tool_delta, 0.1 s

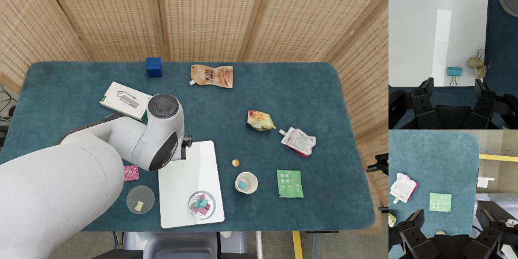R 463 567 66, 0 100 0, 5 0 -100, 85. L -58 789 233, 0 100 0, -100 0 -6, 63. Camera 869, 2 93 36, 100 -2 0

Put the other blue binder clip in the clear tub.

R500500500 L497498504501500500499
